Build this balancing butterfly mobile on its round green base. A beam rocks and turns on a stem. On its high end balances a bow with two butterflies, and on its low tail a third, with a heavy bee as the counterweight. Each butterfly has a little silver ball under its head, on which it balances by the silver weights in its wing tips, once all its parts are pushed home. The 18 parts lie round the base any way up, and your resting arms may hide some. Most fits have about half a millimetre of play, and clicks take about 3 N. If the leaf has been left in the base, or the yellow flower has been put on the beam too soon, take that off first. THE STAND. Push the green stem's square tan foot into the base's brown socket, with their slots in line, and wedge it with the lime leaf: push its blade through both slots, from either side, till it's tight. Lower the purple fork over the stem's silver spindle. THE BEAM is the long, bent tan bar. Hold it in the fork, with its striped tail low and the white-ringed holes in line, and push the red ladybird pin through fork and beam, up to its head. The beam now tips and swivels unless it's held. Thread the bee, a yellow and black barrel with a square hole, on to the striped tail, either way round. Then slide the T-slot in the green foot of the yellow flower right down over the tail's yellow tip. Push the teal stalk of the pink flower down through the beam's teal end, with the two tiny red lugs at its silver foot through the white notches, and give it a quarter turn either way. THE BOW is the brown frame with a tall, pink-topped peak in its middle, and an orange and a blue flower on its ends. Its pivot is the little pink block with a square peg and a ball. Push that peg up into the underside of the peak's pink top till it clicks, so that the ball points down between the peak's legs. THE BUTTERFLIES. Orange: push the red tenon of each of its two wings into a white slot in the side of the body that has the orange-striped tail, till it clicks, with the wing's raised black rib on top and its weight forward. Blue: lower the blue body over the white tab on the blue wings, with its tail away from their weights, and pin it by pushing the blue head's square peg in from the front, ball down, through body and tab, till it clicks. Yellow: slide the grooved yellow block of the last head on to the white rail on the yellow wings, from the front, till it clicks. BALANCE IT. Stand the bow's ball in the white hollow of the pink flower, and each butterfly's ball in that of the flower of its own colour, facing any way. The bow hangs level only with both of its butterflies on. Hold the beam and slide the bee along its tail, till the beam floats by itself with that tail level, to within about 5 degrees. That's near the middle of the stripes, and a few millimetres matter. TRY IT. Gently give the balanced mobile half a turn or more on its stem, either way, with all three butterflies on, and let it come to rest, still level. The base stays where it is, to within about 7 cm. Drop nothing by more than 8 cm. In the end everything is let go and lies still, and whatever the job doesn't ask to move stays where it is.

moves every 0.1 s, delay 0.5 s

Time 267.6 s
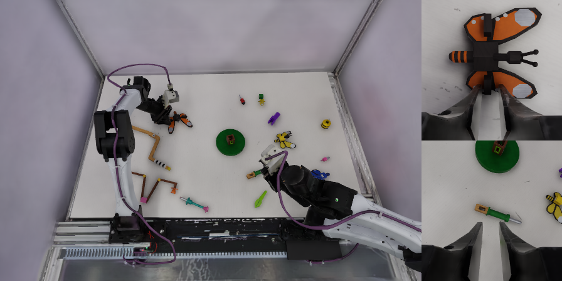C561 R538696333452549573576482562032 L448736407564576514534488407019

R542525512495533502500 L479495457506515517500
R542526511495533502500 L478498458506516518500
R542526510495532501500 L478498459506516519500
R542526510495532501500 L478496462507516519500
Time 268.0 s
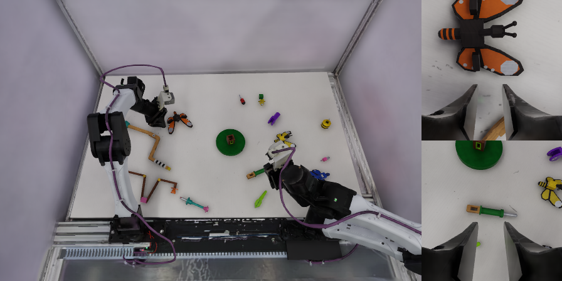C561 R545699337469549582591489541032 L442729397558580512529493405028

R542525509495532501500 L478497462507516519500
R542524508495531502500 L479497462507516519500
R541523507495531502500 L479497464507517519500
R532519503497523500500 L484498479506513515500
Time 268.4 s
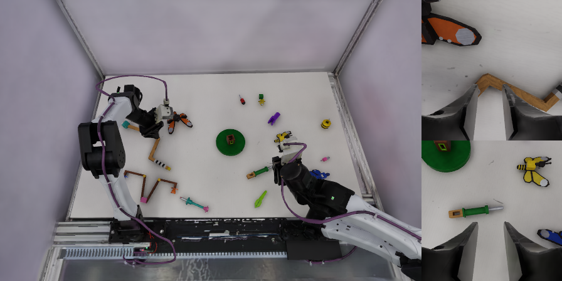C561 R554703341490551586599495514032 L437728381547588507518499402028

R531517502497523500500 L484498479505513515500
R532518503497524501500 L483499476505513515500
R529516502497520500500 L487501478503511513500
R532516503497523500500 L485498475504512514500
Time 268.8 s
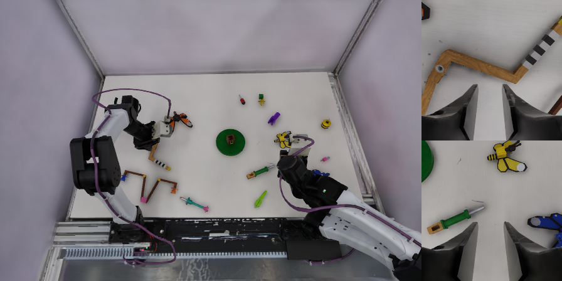C561 R563708345512555582599499487032 L432727367533594506505505400028

R531515504498523501500 L484496475504513515500
R527513502499520500500 L486501477502511512500
R530513504499522501500 L485498476502511513500
R529511505500523501500 L485498476502511514500
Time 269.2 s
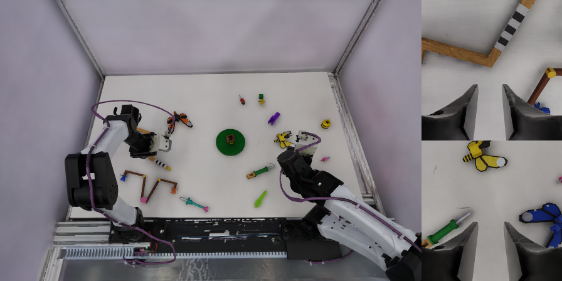C561 R569712346525559577595500469032 L428726358523597507495509401028

R534514506498527502500 L485504474501511514500
R537515507498530502500 L487506476500510513500
R536511508499530503500 L490509488499507509500
R534507511501530503500 L493512496498505507500
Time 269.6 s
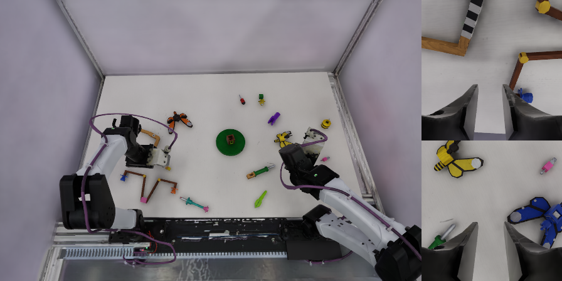C561 R575715348536562570588502453032 L425725350513599510486512402028

R533506512501530503500 L495509502499504504500
R532507511501529503500 L497506504499503503500
R525503506501522501500 L497504505499503503500
R524503504501520501500 L497503505499503503500
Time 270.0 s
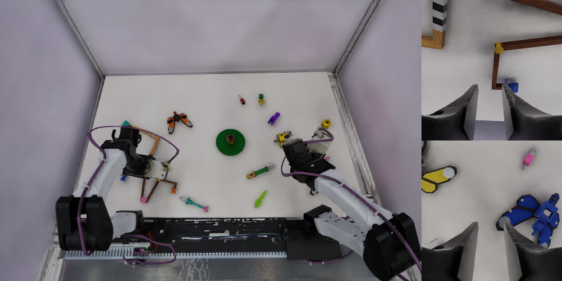C561 R583722349550566556575499434032 L422726343506599512478513403028

R522502503501519500500 L497503504499502503500
R524503502500519500500 L498503504499502502500
R519503499499515499500 L498503503499502502500
R517502497499511499500 L499501503
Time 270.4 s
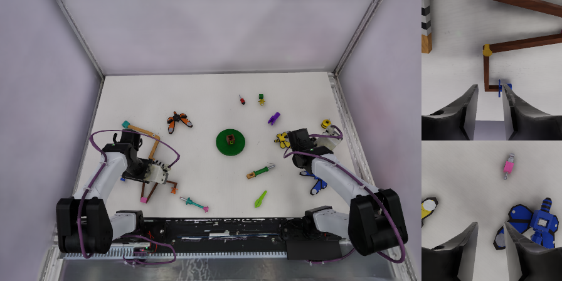C561 R591725353560570540555501417033 L422727342504599511477511403028

R515502496499508498500 L500500502
R516502497498507498500 L500499502
R515503498498506498500
R514503498498505498500
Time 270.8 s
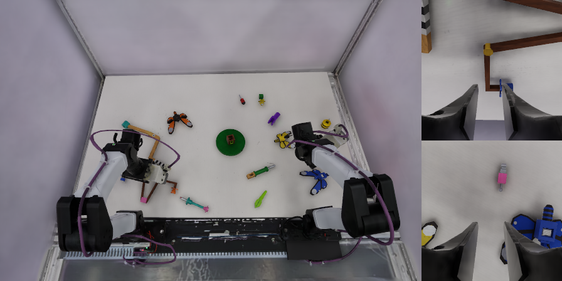C561 R595727356563571532543503410033 L421728343503599510476510404028

R514503499499505498500
R512502499499504498500
R510501498498503498500
R508500496497502498500
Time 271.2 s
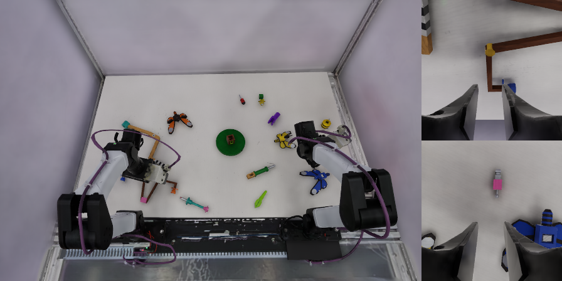C561 R598728356564571529538503408033 L421728343502599510474510404028

R507499495497502498500
R507499494497502498500
R507499494497502498500
R506499494497502498500
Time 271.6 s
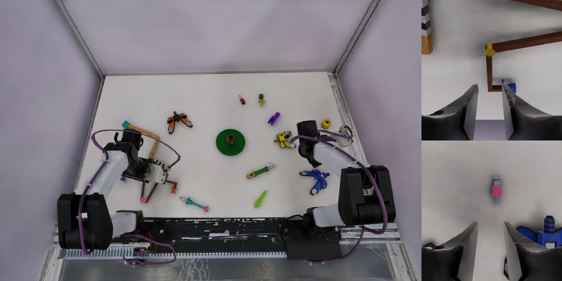C561 R599730357565571528536504407033 L421728343502599510474510404028

R505499495497501498500
R503499495497501498500
R503499496
R503499497
R502499498
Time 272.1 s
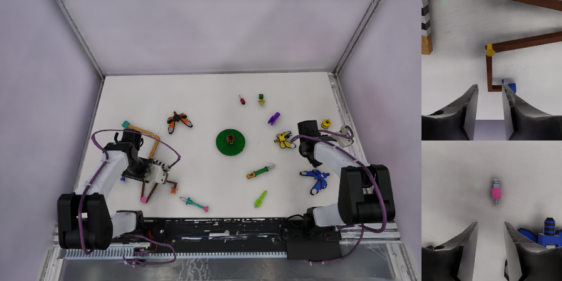C561 R600730357565571527534504406033 L421728343502599510474510404028

hold
hold
hold
hold
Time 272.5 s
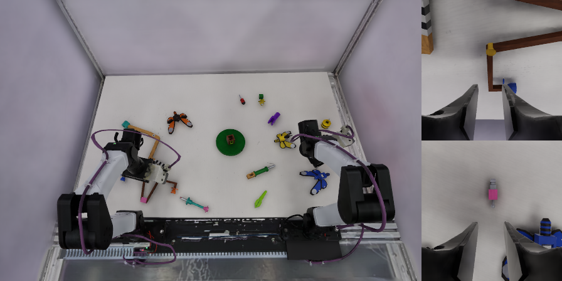C561 R601730356566571525534501406033 L421728344502599510474511404028

hold
R505506503502500500500 L501508500
R510511505 L501515501
R513514506 L501520502501499499500
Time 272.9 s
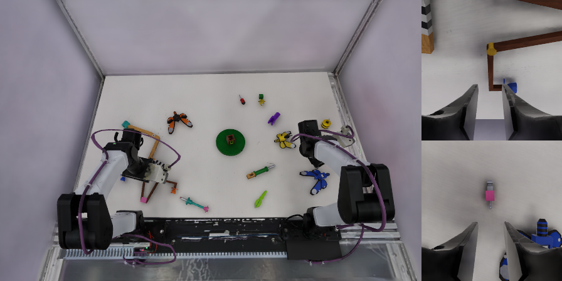C561 R601729356567570524534500406033 L421728344502599510474511404028

R511517504 L501521500
R507517501500497501500 L501520497
R504516501500497501500 L502518497
R503515501500497502500 L501518496
R502515502500497502500 L501517496
R502516501500497503500 L501517495
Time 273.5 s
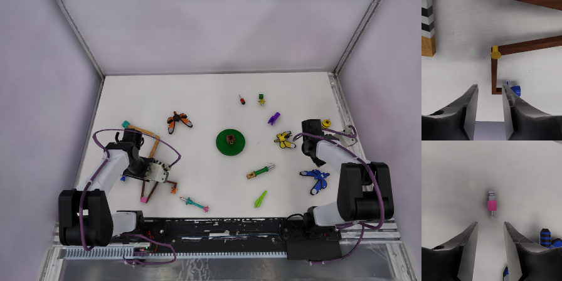C561 R605731357568569524532502405033 L421731345502599511474512404028

R501516500500497503500 L501516495
R499514499500497503500 L501514494
R496512499500496504500 L501511493
R494511499500496504500 L501509493
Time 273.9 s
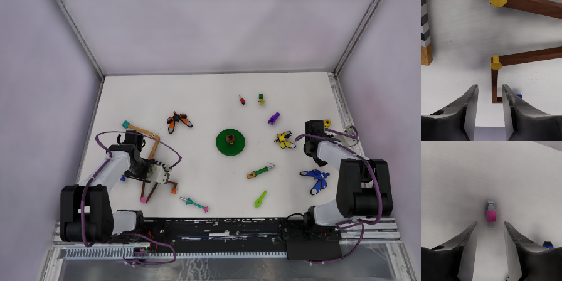C561 R608733359569568524532502405033 L421734345502599512474512404028

R494511498499497504500 L501508492
R493511497499497504500 L501508491
R493510497499497504500 L501508491
R494509497499498504500 L501507492
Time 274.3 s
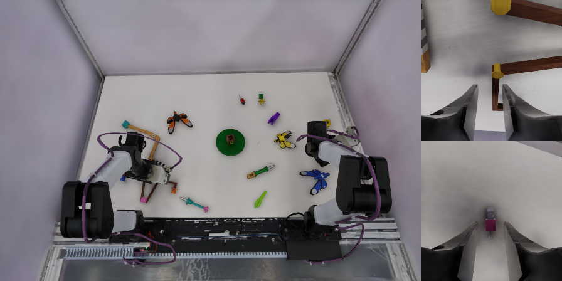C561 R610734359570567525532502405033 L421736346502599512474512404028

R496506499500498503500 L501504495
R498502501 L501502498
hold
hold
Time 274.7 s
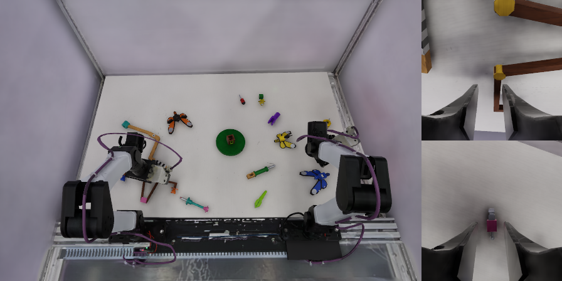C561 R609736358568569525533502406033 L421738345502599512474512404028

hold
R501499500500501499467 L501500500500500500472
R501499500500501499467 L500500500500500500472
R501499500500501499477 L500500500500500500481
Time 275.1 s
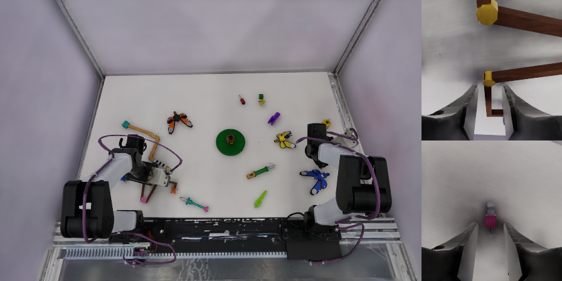C561 R608737358566570526535502406033 L421738344502599511475511404028

R501499500500501499489 L500500500500501500494
R501499500500501499489 L500500500500501500494
R501499500500501499489 L500500500500501500494
hold
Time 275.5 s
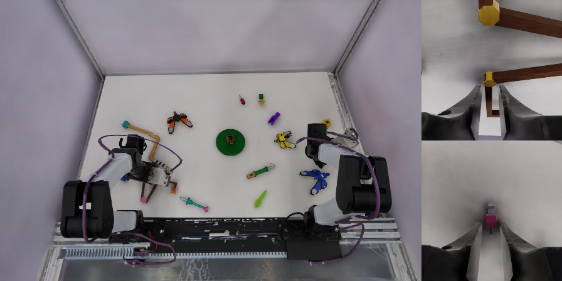C561 R608737359566570526535502406011 L422738344503599511475511404007

hold
hold
hold
hold
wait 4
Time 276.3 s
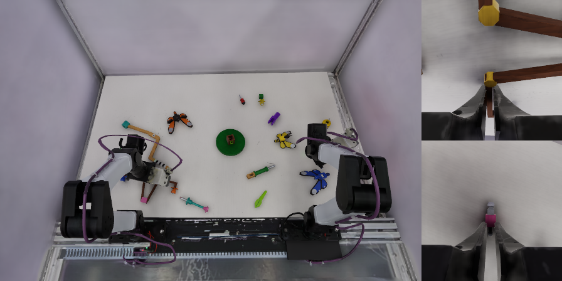C561 R608737358566570526534502406011 L422738344503599511475511404007

R499489500 L500486500
R499479500500499501490 L501473500
R492473503500499505490 L512465506504502496494
R486469508501500508490 L524459515509504492494
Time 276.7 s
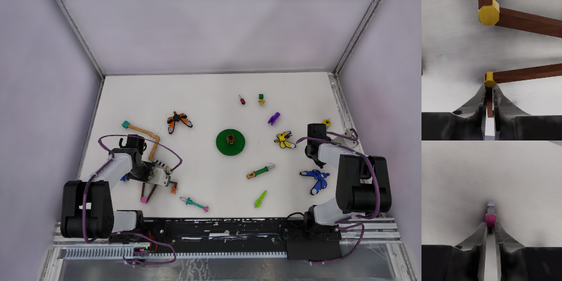C561 R609737358567570526534502406011 L422738344503599511475511404007

R482472509501499510490 L530464516510506490494
R475480508499499514490 L535469516510507488494
R469487505497499517490 L537471518510506486494
R467489505497499518490 L536472519511505487494
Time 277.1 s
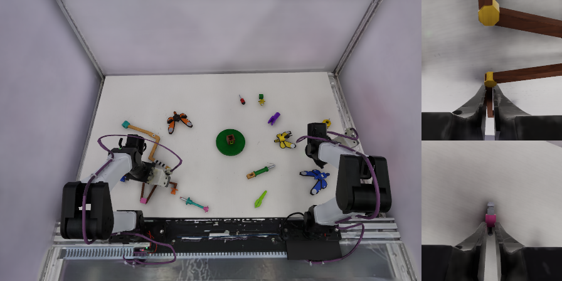C561 R608733358567571523533500406011 L423734345504599512473513404007

R465491506496499519490 L539469522512505485494
R464494505494499520490 L541467524514506485494
R465497503494499519490 L538467526514505485494
R464495504494499520490 L541466529516506484494
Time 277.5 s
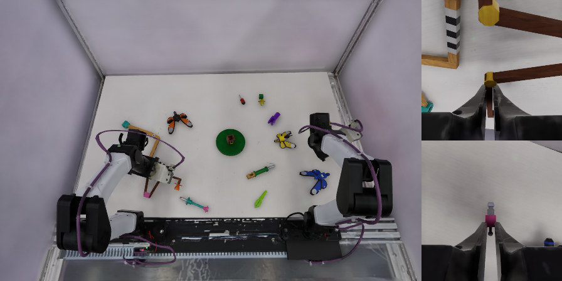C561 R605726362561576523532503405011 L432727348515597519466523409007

R463493503494499521490 L542465530516506483494
R465493504494499520490 L540466529516505484494
R463492505495499521490 L543463530517506482494
R461492504494499521490 L545461532518506482494
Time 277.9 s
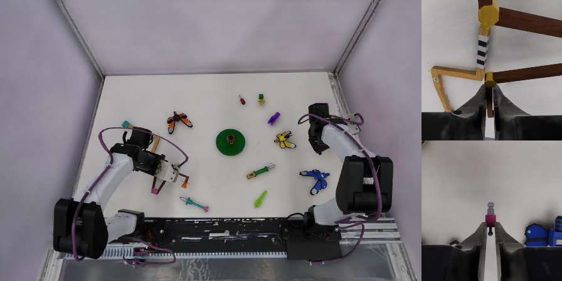C561 R599723365551583520531504405011 L441723351525594524462532413007

R463493502494499520490 L542462530517506482494
R462491503494499521490 L544460531517506482494
R460490503494499522490 L546460532517507481494
R463490502495499520490 L543462530516506482494
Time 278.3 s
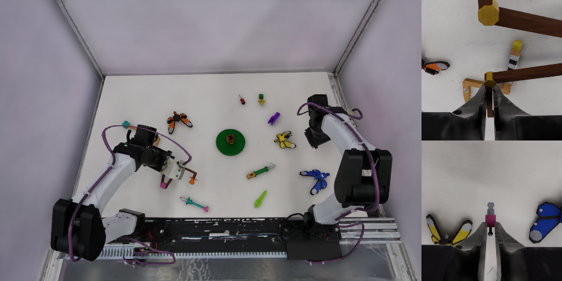C561 R591720368538591515529504404011 L452718356539587531460546421007

R461489504495499521490 L545462531517507481494
R460488503494500522490 L547460531518508480494
R462488503494500521490 L543463529516507482494
R461487503494500521490 L545464528516508481494
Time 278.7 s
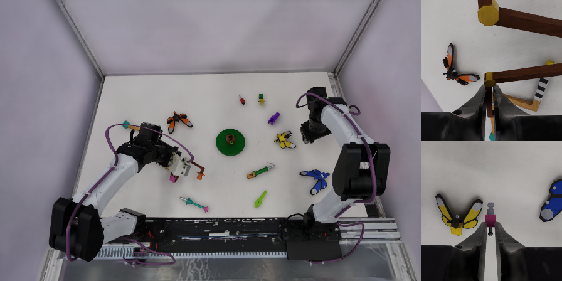C561 R585718370526596511528504404011 L461714361550579536461558429007

R459486502494499522490 L546463528516508481494
R462487501495499521490 L542464526516507482494
R460486502494499522490 L545462526517508481494
R459485502494500523490 L546460527518509480494
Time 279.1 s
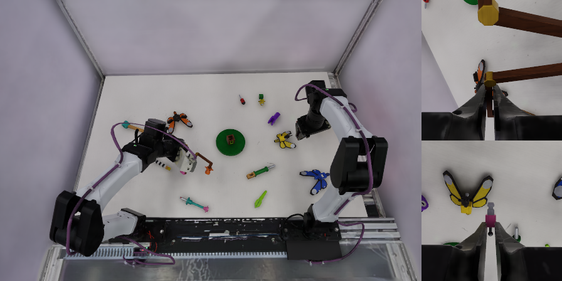C561 R577714374510599507526505404011 L473709368564566540464572440007

R462485503494500521490 L542462524516508481494
R460484503494500522490 L544461524517509480494
R459482502494500523490 L546456525518509479494
R462483501494500521490 L542456524518508480494
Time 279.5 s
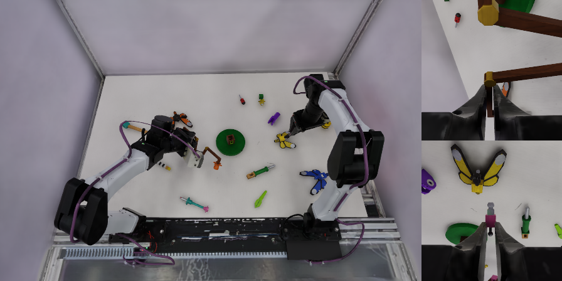C561 R571712376498600504525505403011 L482706372573556541467580449007

R460481502494500522490 L545454525518509479494
R458480502494500523490 L546449526520509478494
R461481502494500522490 L542449524519509479494
R460480502494500523490 L543450523520509479494
